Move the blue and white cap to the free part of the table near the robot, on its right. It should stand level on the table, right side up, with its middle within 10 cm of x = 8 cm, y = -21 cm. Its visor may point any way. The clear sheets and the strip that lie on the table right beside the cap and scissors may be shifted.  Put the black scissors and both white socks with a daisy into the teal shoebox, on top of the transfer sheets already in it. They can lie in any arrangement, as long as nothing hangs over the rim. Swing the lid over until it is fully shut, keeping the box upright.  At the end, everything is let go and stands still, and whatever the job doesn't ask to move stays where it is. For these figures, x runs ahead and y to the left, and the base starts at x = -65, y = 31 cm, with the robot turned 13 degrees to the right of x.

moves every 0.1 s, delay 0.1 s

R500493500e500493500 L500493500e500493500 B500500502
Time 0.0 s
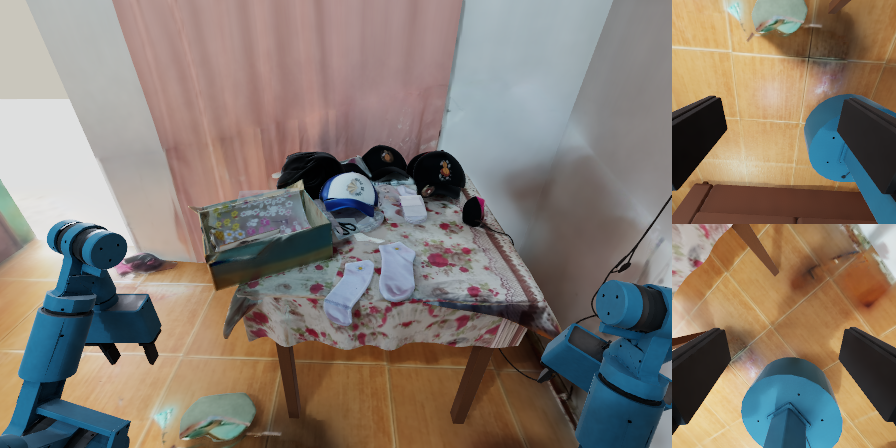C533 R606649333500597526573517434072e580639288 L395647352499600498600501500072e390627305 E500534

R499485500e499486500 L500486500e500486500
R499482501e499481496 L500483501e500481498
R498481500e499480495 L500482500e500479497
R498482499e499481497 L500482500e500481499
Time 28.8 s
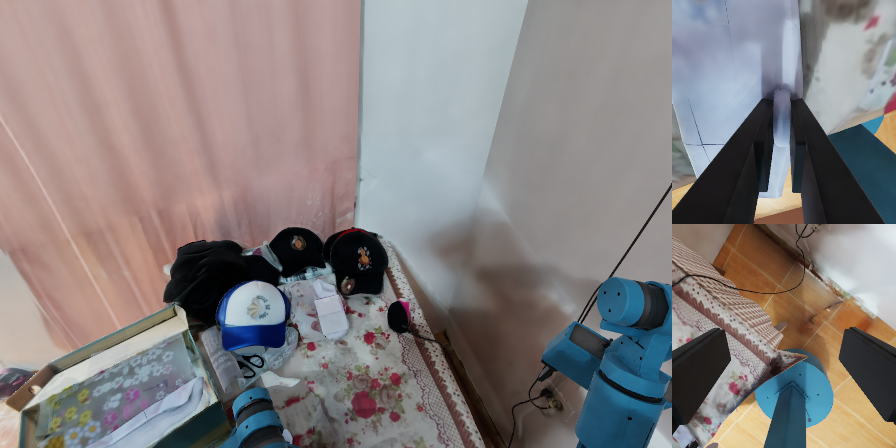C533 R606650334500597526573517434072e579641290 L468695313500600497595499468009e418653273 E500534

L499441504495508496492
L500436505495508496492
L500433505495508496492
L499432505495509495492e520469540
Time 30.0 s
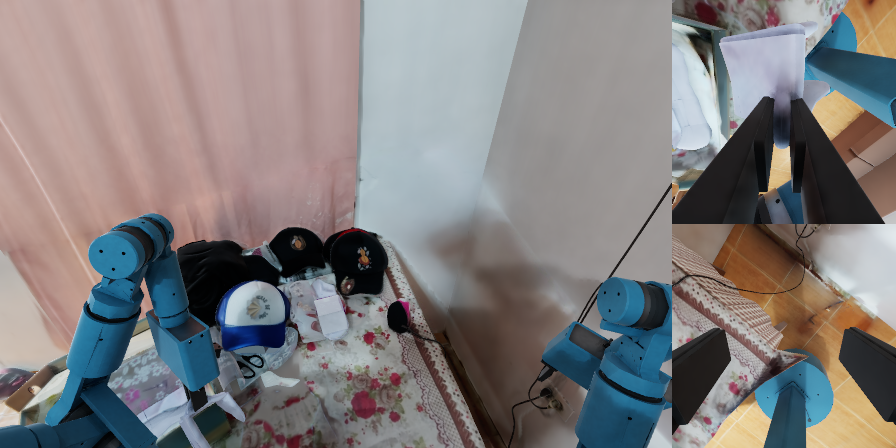C533 R606650334500597526573517434072e579641290 L433638326509595471572474435009e398624312 E500534

L436500520498506499492e423478503
L436515513500505501492
L443530507503504500492
L457547497505502502492e445512464
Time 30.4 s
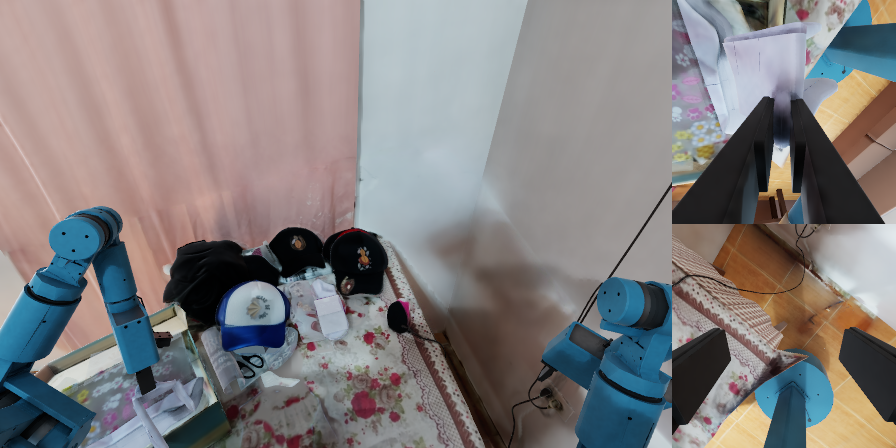C533 R606650334500597526573517434072e579641290 L408644332508595471564473428009e372622308 E500534

L469557489507500503492e452518456
L470555495506500503492
L471550505505500502492
L472539516504500502492
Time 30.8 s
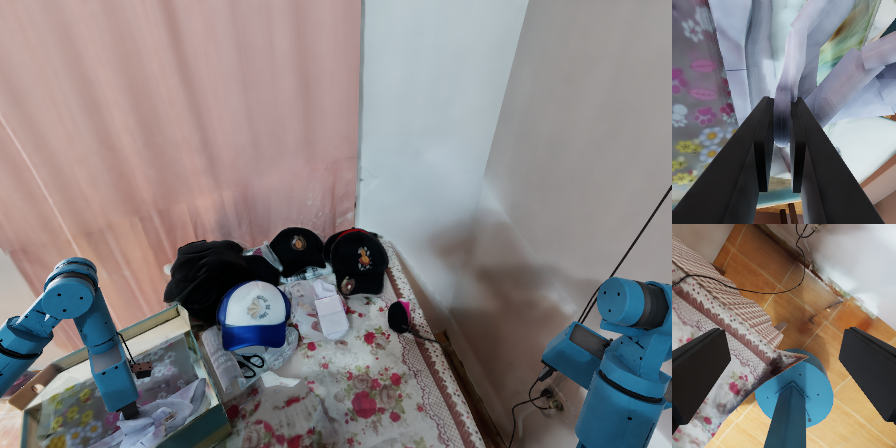C533 R606650334500597526573517434072e579641290 L396667332505598482565483426009e356627294 E500534

L472529524503499502492
L476521524503499501492
L480516521502499501492
L489508511501499501534
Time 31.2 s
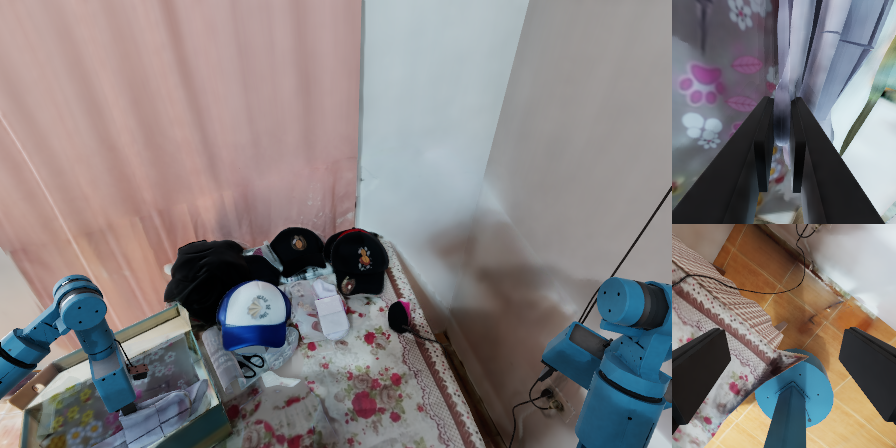C533 R606650334500597526573517434072e579641290 L387678341504599485565486425009e352627290 E500534

L497501502500500500534
L500499500500500500524
L500499500500500500508
hold
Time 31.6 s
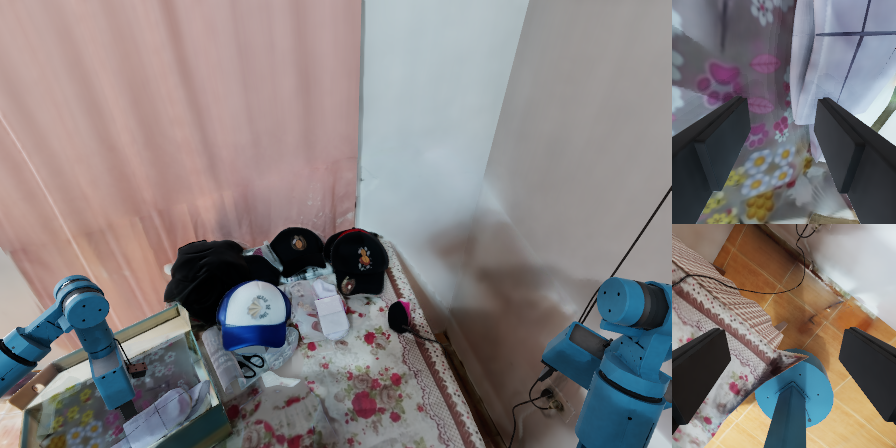C533 R606650334500597526573517434072e579641290 L386678342504599485565487425041e351626290 E500534

hold
hold
hold
hold
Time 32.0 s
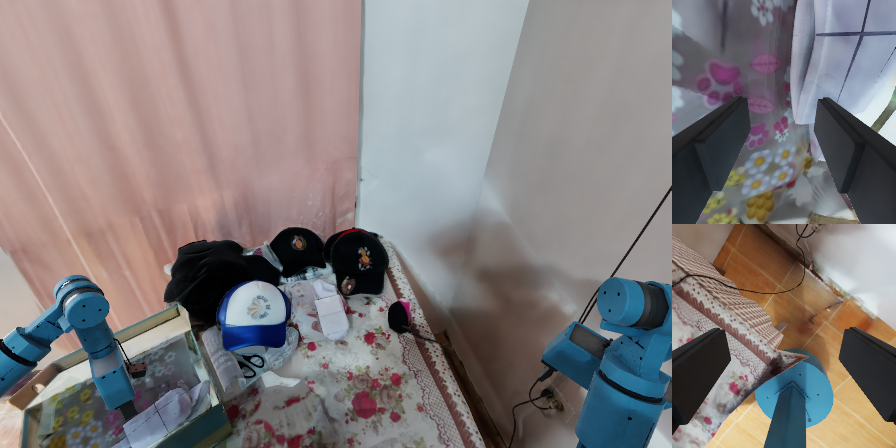C533 R606650334500597526573517434072e579641290 L386678342504599485565487425041e351626291 E500534

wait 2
L501486501
L502471502499499500500
L508455505495497500500
L514446508492495499500
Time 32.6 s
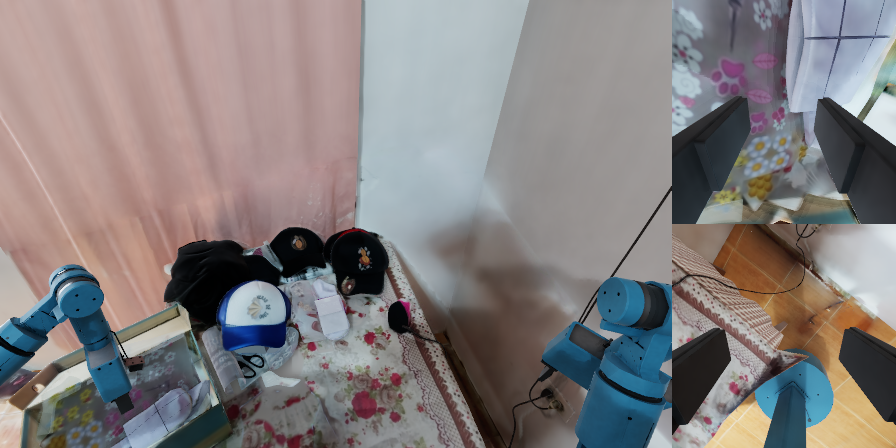C533 R605650334500597526573517434072e579641290 L387667342504598481567484428041e354622297 E500534

L531451513501499505500
L544460514509504512500
L554479512516509516500
L557492512522512519500
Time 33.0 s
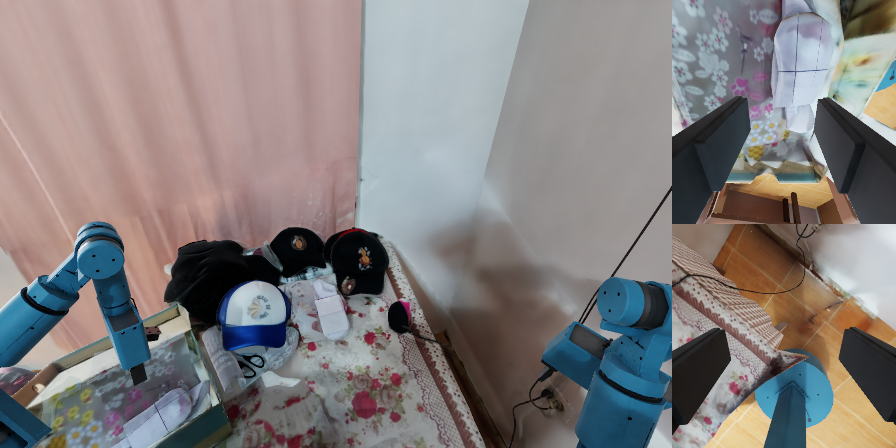C533 R606650334500597526573517434072e579641290 L403651348487599492566503425041e368617310 E500534

L558499509522513520500
L557501509522513520500
L554505511522513520500
L551509512522513520500e583551467
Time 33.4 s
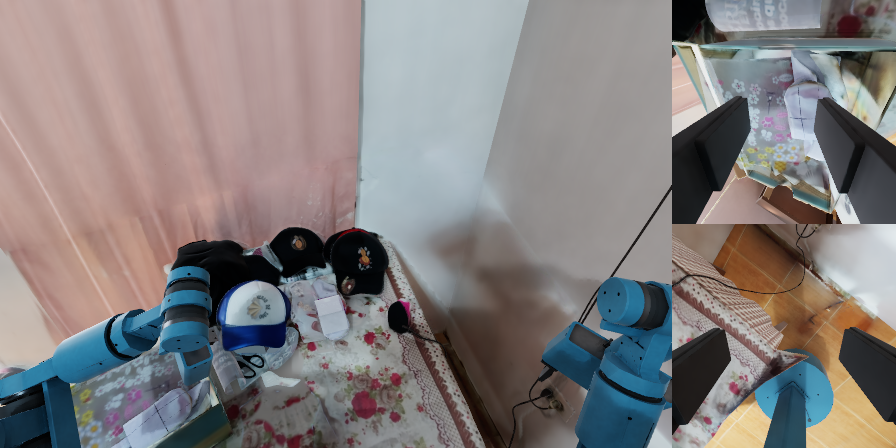C533 R606650334500597526573517434072e579641290 L425651354460587530545547424041e392623312 E500534

L548517513522513520500e584569437
L547524513523512522500e577568417
L544532517526512524507e557555418
L540538520526513526507e538539430
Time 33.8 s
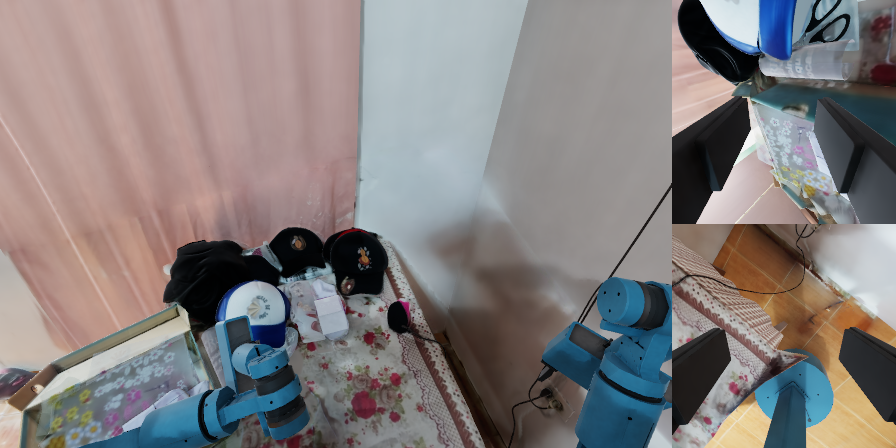C533 R606650334500597526573517434072e579641290 L442659362447558562516579441045e415641295 E500534

L533541518522512524506e521521455
L525539519519510519500
L518529516514508515500
L513520512510506512500e517498493
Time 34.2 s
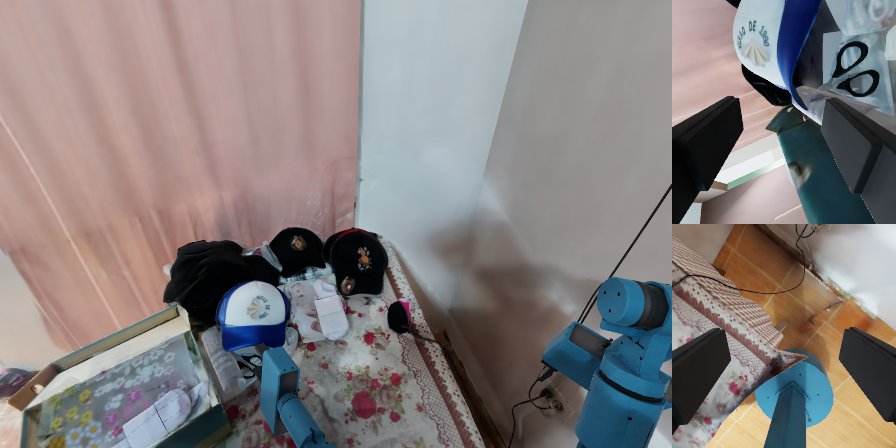C533 R606650334500597526573517434072e579641290 L453675370447520582483592466051e425649279 E500534

L507509507506503505500e512499494
L501504500
hold
hold
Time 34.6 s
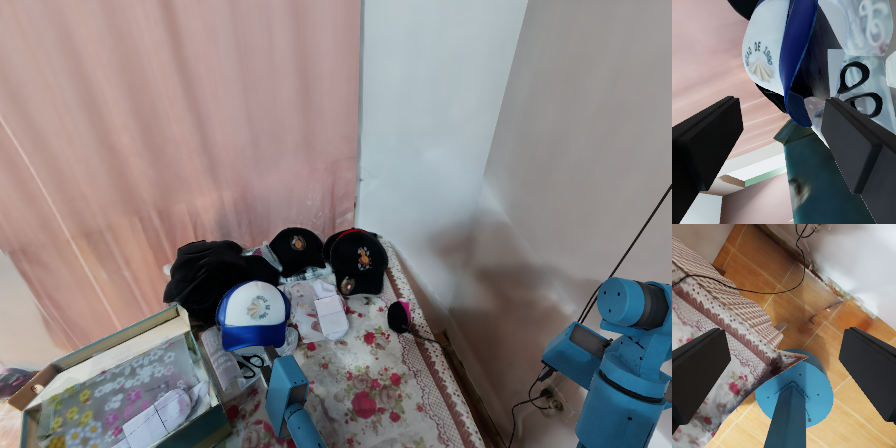C533 R606650334500597526573517434072e579641290 L455677372449514585477593471051e428648279 E500534

hold
L492502513
L484504526
L478505535499500501500
L476506539e494495511
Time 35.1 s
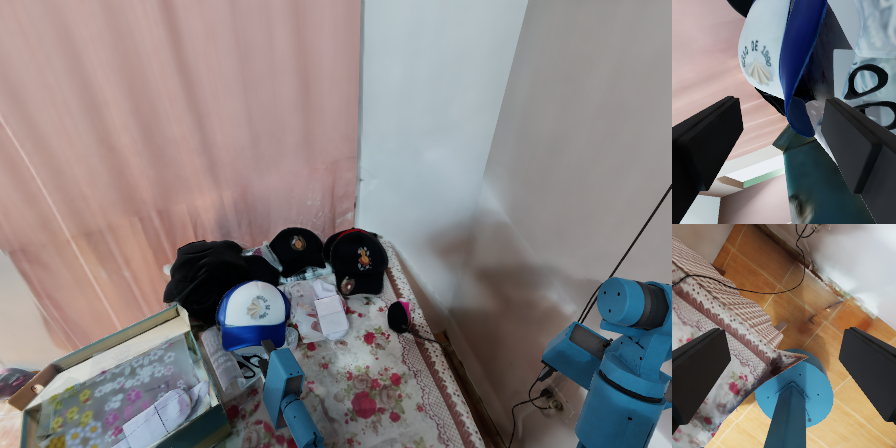C533 R606650334500597526573517434072e579641290 L450679381449514585478593471051e427647282 E500534

L478504534500500500492e498496507
L482504526500499500492
L491501514500500500460
L498499504500500500460
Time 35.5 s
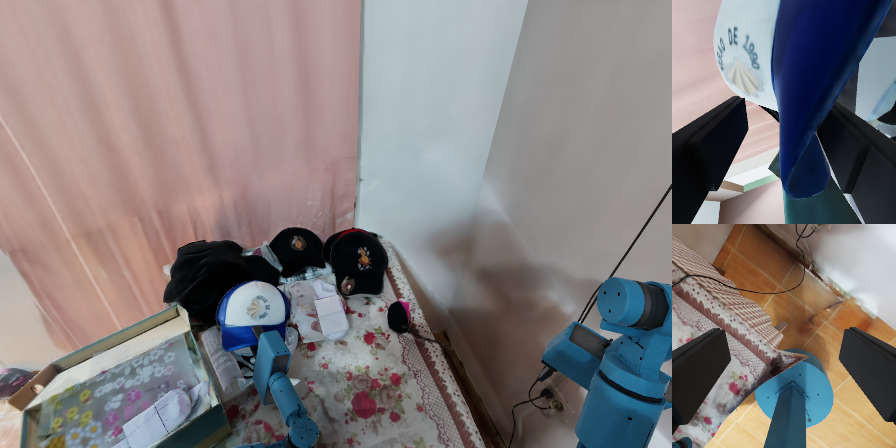C533 R606650334500597526573517434072e579641290 L443680393449514585478593471032e425645286 E500534

L499500500500500500468
L500500500500500500484
L500500500500500500492
L500500499500500500494
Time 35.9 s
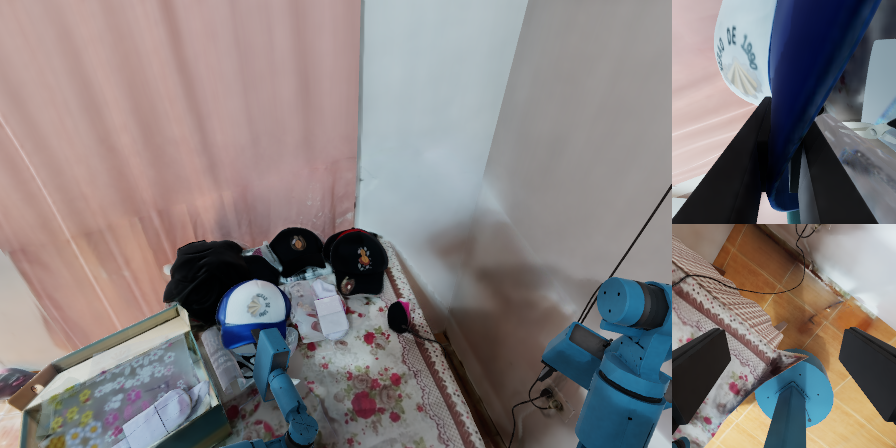C533 R606650334500597526573517434072e579641290 L443680393449514585478593472006e425645287 E500534

L500500499500500500494
L500500500500500500495
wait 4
L501485498
L502470496501500501495
L508458491503503501495
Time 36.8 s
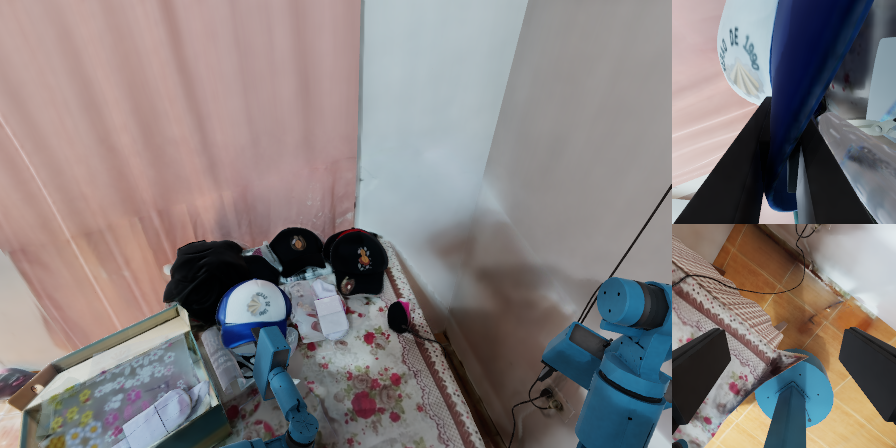C533 R606650334500597526573517434072e579641290 L444674392449514585477593471005e423646285 E500534

L513449486503505501496
L529465474502514500496e483519468
L545484464501523499496e478524456
L547497457500525500496
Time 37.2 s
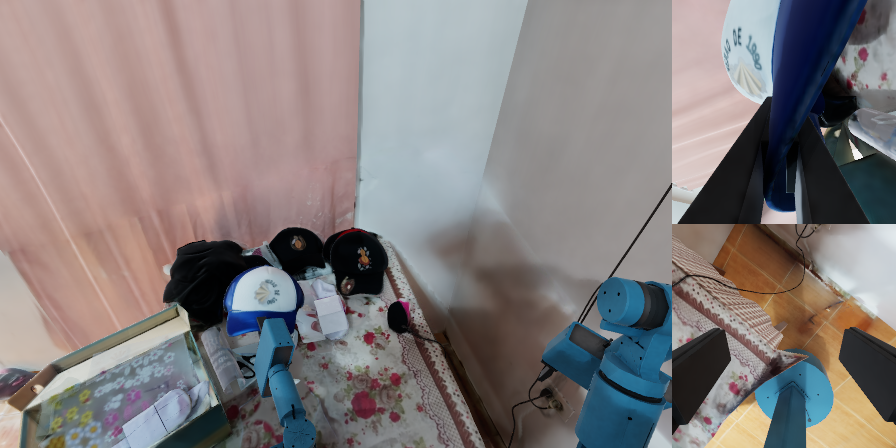C533 R606650334500597526573517434072e579641290 L456660381467511594471594479004e415652276 E500534

L549498457501526500496
L549500458501526500496e473512469
L550503458500526500496e477511465
L548507457500525500496
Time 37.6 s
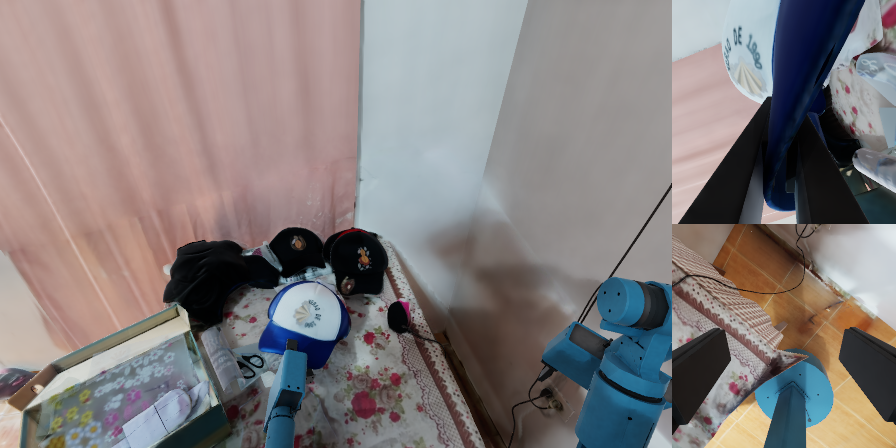C533 R606650334500597526573517434072e579641290 L478659364506510599466594493004e404658263 E500534

L547509456500526500496
L547510457500526500496e480504473
L546511457500525500496e484502479
L532522470500518500496
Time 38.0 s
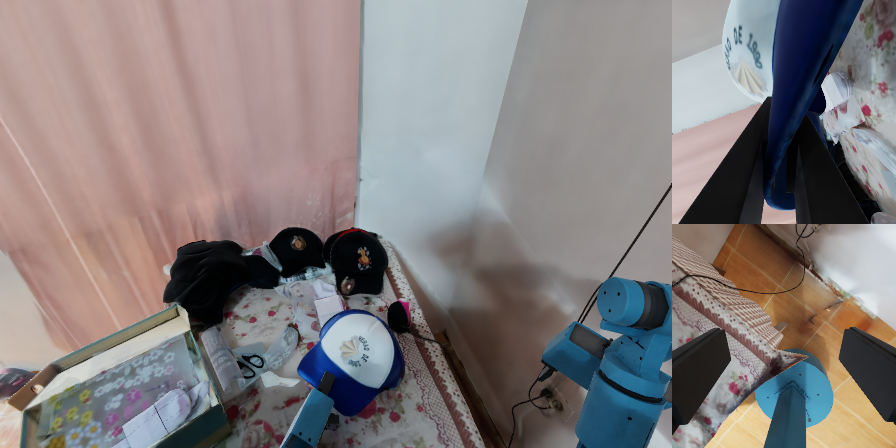C533 R606650334500597526573517434072e579641290 L500663345545509589466594507004e396660254 E500534

L519533481500511500496
L509529492501505501496e501501492
L502523499e507502485
L499519501
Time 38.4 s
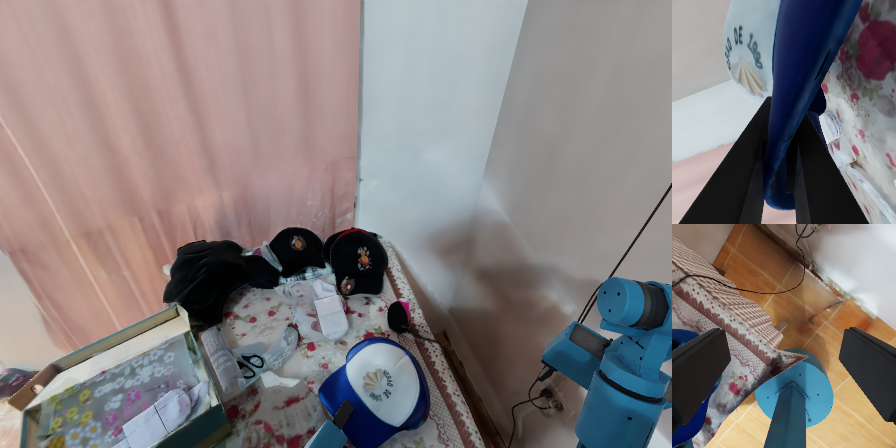C533 R606650334500597526573517434072e579641290 L505675340553508584467594511004e394660252 E500534

L499516500
L500507500500500500540e504501493
L500502500500500500540e504501491
L500500500500500500540
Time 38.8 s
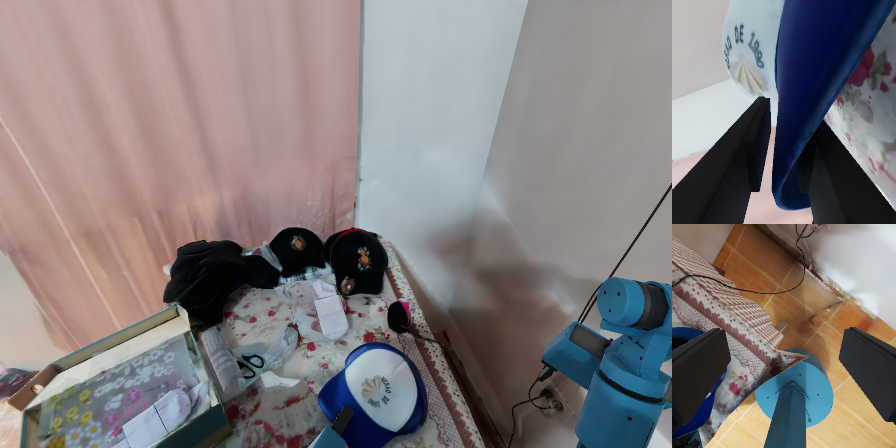C533 R606650334500597526573517434072e579641290 L505680340553509584467594511030e395660249 E500534

L500500500500500500525
L500499500500500500509
hold
hold
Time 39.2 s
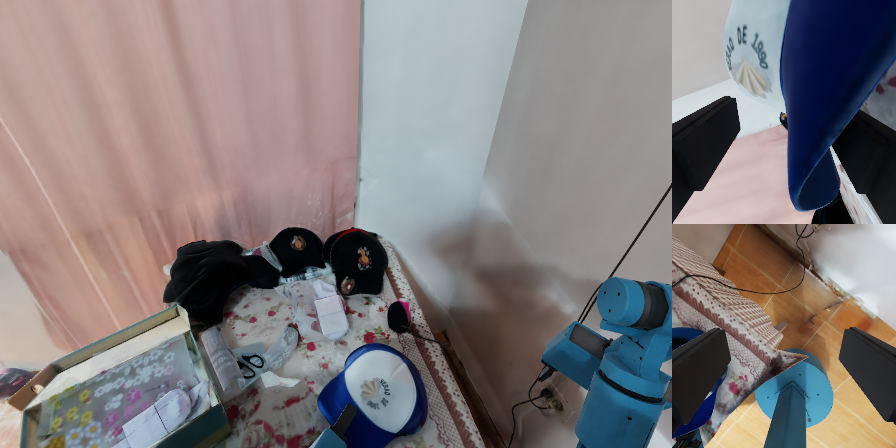C533 R606650334500597526573517434072e579641290 L505680340553509584467594511055e394660246 E500534

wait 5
L492500488
L485500476
L477500467499499500500e483500456
L473498463498498500500e483498445
L468485487487486498500
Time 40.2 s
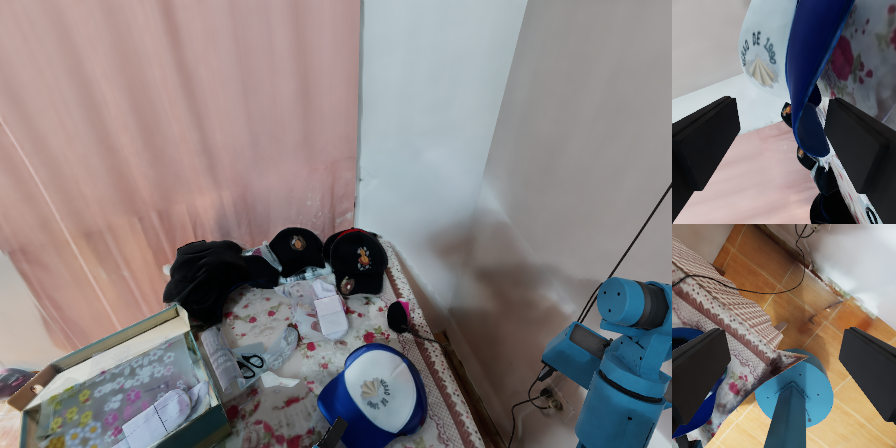C533 R606650334500597526573517434072e579641290 L496678328552509585467594510055e395660232 E500534

L466469513478477495500
L468465522476473489500
Re500499500 L483482513487484492500e546494483
L486482514488484493500
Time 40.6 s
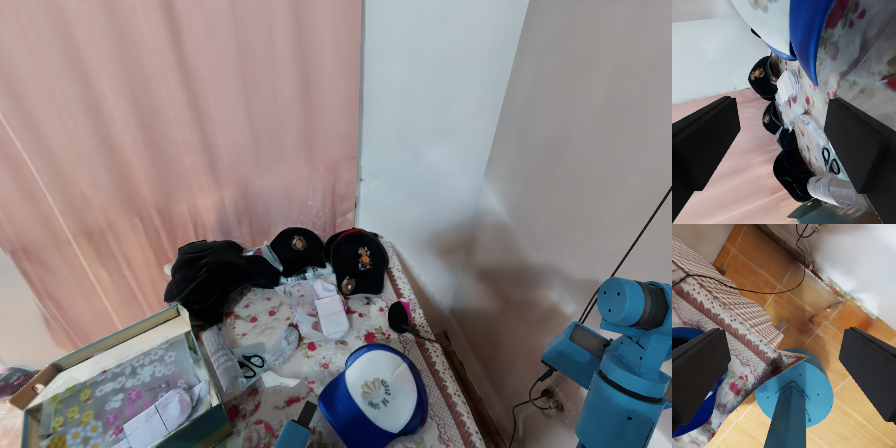C533 R606650334500597526573517434072e579641290 L485667334527530591477594475055e416656212 E500534

L477484521485475489500
L478484524486470482500
L477495523489470482500e541495535
L480499523492470481500e509508563
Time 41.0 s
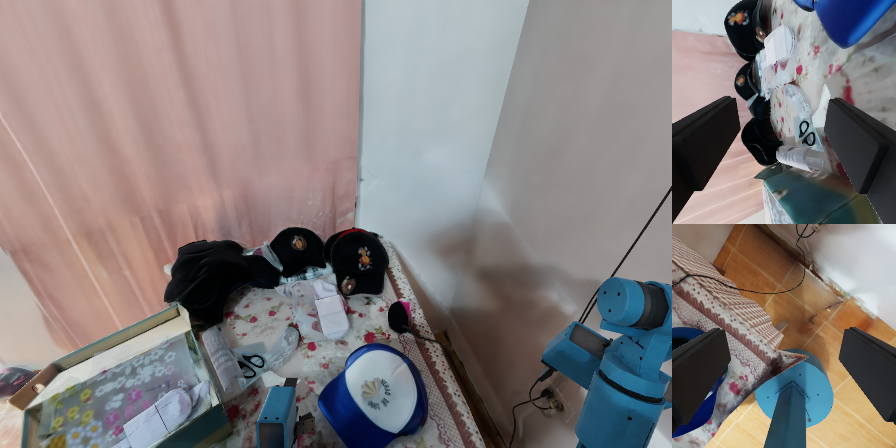C533 R606650334500597526573517434072e579641290 L473664343497548588514587453055e436653218 E500534

L482500524495471482500
L482503524497470482500
L483505523497470481500e498498569
L483505523498471482500e496494570
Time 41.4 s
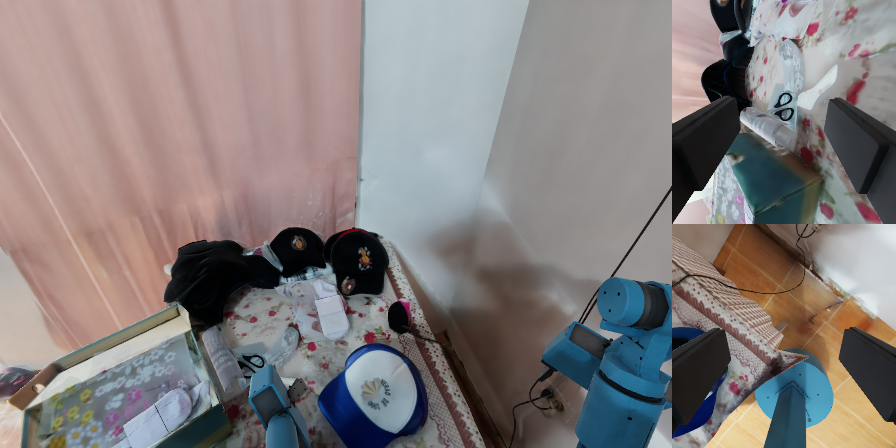C533 R606650334500597526573517434072e579641290 L465667351474560576558572463055e439653244 E500534

L483505523498471482494
L482506523497471481494
L482506523497470481500e495482559
L482506523497470482500e493480555
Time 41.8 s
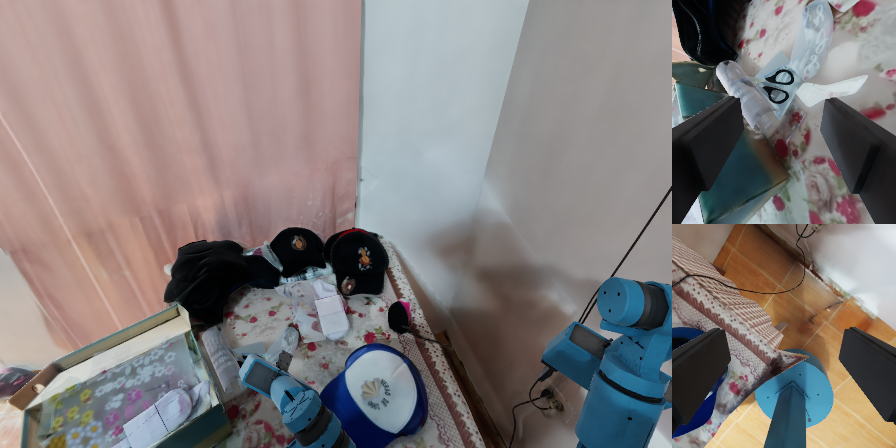C533 R606650334500597526573517434072e579641290 L458671360463573557587549494050e438648268 E500534

L481506523497470482500
L482507521497470481500
L483508520497470481500e493479537
L482508521496470481500e492479535
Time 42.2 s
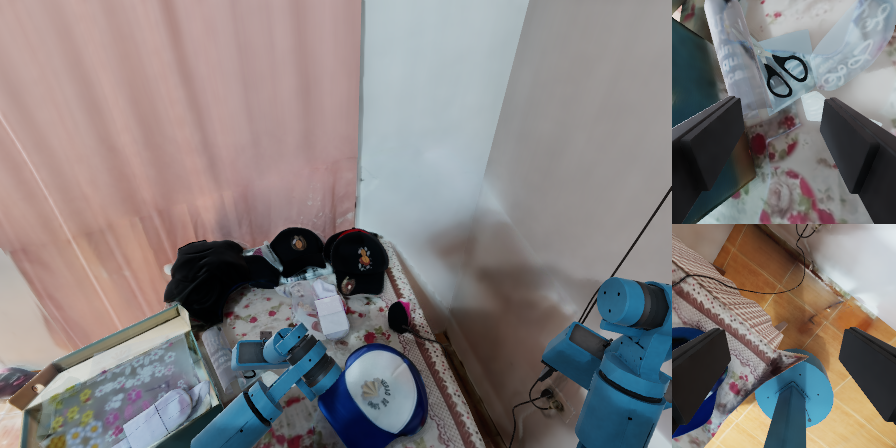C533 R606650334500597526573517434072e579641290 L451676368464586536591524534049e437640286 E500534

L481507522496470481495
L482507521497470481495
L484507519497472482500e488483525
L485507518497473483500e482484525
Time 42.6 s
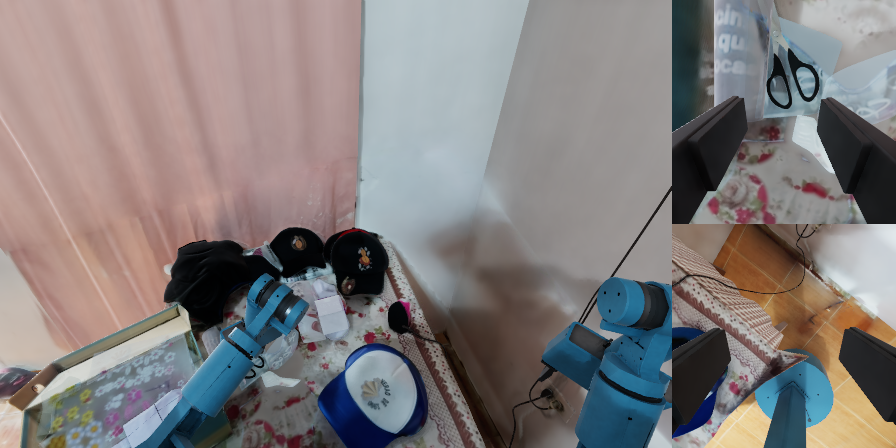C533 R606650334500597526573517434072e579641290 L444680377479596517571503571045e434632298 E500534

L486505515498479487500
L489504511498485490500
L495502506499492495500
L498499502e491499504
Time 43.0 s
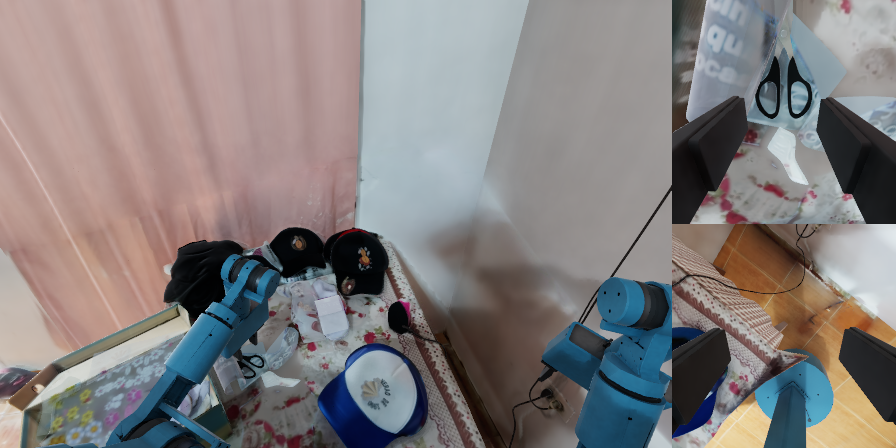C533 R606650334500597526573517434072e579641290 L439682382490599510552496585045e430629304 E500534

Le492501503
L498500500
hold
hold
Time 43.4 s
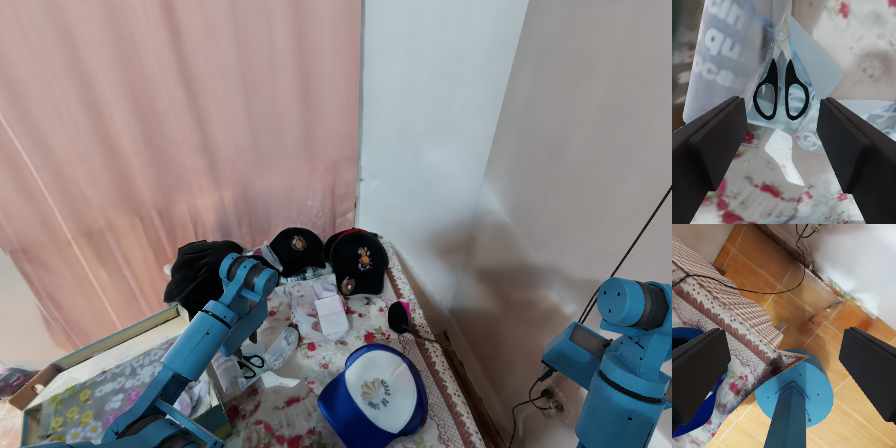C533 R606650334500597526573517434072e579641290 L440681382490599511552496585045e428628305 E500534

hold
hold
L496514505500500504500
L491528509500500507500
L485535512500500509500e483495511
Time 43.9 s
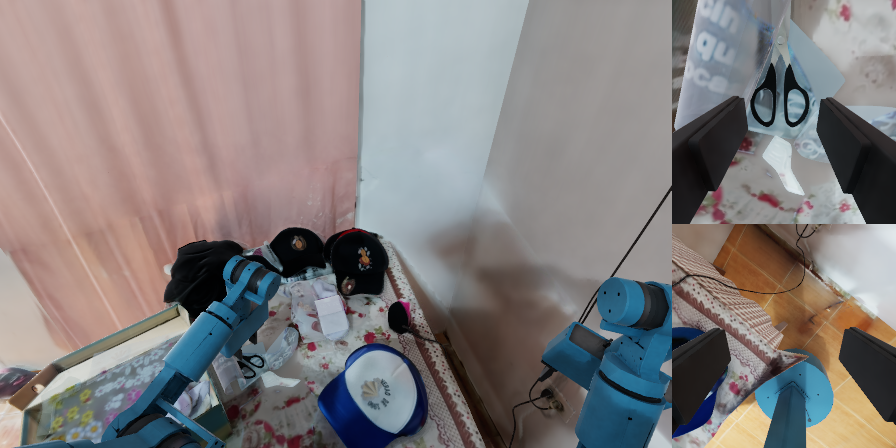C533 R606650334500597526573517434072e579641290 L438688383485598510552499585045e427627306 E500534

L481537515500500510500e482490516
L475523515500501507500
L477510513
L486503508
